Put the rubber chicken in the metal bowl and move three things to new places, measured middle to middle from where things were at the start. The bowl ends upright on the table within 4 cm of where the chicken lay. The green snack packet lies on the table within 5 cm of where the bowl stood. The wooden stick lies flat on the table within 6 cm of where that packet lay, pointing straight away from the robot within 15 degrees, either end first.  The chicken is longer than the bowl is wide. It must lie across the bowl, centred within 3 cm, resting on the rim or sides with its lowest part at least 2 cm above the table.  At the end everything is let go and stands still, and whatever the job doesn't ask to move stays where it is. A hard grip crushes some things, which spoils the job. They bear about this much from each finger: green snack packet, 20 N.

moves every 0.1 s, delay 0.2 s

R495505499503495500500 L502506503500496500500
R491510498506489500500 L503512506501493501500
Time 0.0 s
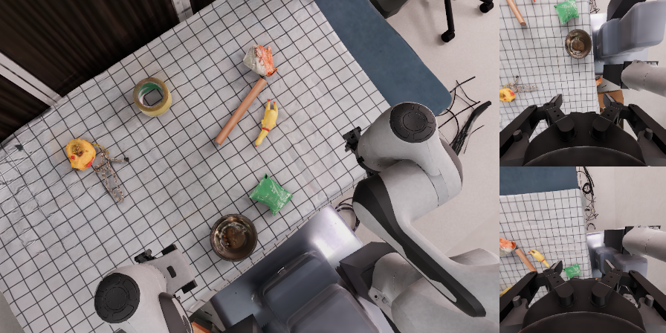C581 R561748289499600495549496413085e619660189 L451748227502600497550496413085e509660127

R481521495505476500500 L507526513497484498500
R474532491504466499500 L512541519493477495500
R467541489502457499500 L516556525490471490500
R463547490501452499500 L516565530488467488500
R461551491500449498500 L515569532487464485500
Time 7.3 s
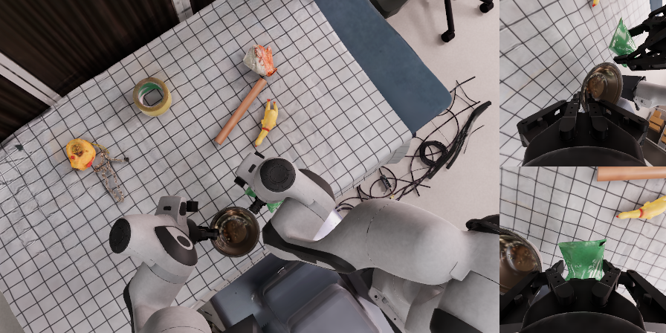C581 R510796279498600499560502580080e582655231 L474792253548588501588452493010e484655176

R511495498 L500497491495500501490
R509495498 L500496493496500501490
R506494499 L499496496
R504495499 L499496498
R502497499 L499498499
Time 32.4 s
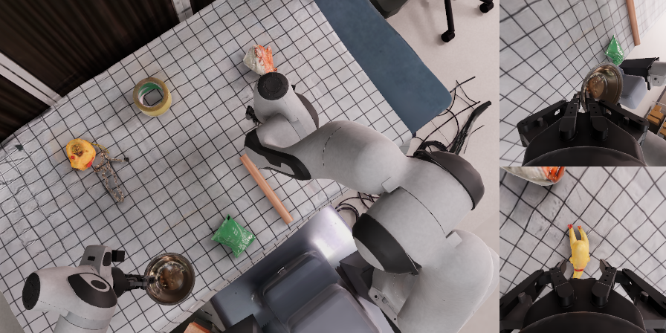C581 R513812330502600499596498472070e564673259 L431792223547588497588453495010e474656172

R496508504
R498506503
R499504502
hold
hold
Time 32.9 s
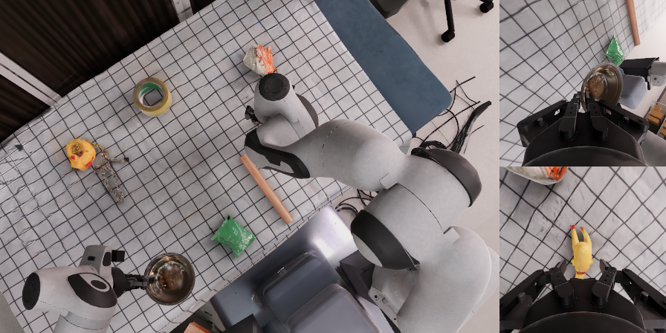C581 R512814331500600500596500473070e564674261 L431792223547588497588453495010e474656172

R499498500
R500498499
hold
R501499499
R501499499
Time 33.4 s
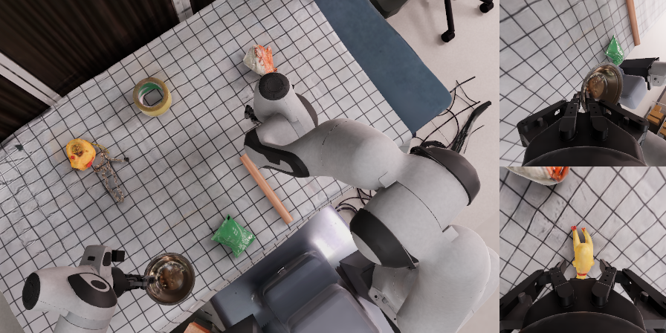C581 R511815332499600500596501473070e563675261 L431792223547588497588453495010e474656172

R501499499
R501499499
R501499499
R501499499500500499460
R501499499500500499460
R501499499500500499460
R501498499500500499460
R501498499500500499460
R501498498500500499463
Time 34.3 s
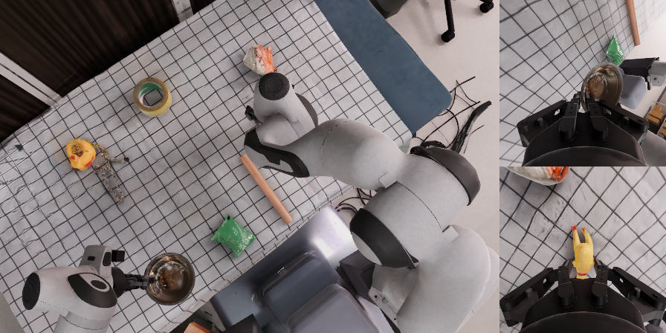C581 R511815332499600500596501473042e563675261 L431792223547588497588453495010e474656172

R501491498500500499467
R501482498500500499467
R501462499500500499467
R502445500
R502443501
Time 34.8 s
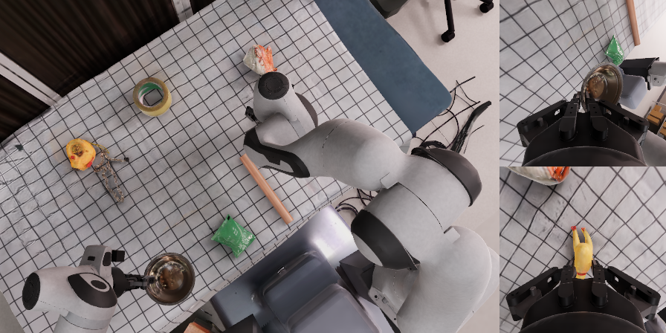C581 R511813331500600499596500473033e564674260 L431792223547588497588453495010e474656172

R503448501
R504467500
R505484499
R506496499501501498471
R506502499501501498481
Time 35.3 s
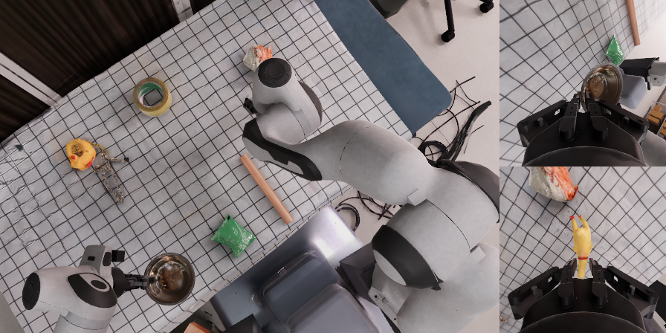C581 R510796331498600499596501474024e570667254 L431792223547588497588453495010e474656172

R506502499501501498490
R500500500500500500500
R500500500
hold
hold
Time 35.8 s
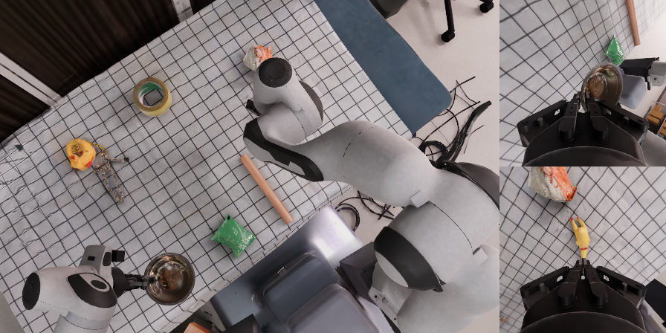C581 R511795331499600499596500473002e570666254 L431792223547588497588453495010e474656172

R500500504501497500540
R502501508501494499540
R504503517501486499540
R507504525501480500540
R507505528501481500540
R506506527500483500537
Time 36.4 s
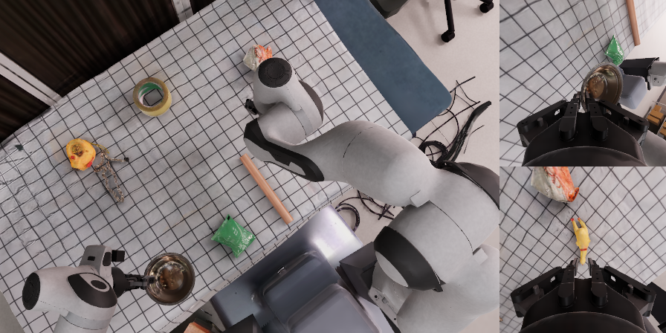C581 R512795332500600499598500480028e570667254 L431792223547588497588453495010e474656172

R502507520500489500528
R498506513499492500519
R495505508499495500510
R494504506499496500500
R495503506
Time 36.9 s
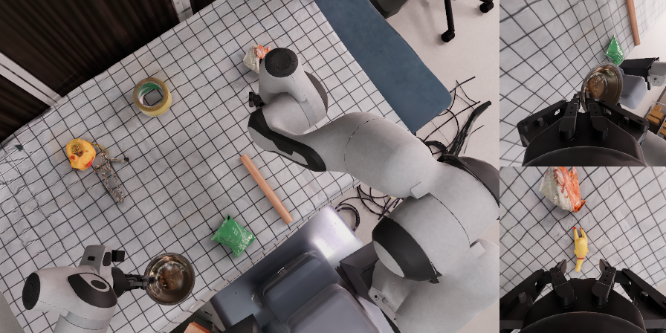C581 R515796338500600500600500494069e571668257 L431792223547588497588453495010e474656172

R496503506
R498503506
R499503505
R500502503
hold
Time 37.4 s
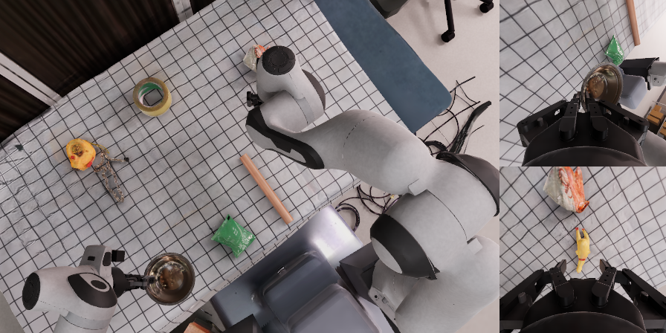C581 R514796339500600500600500497070e570669258 L431792223547588497588453495010e474656172

hold
R499498498
R500498498
R500499498
R501499499
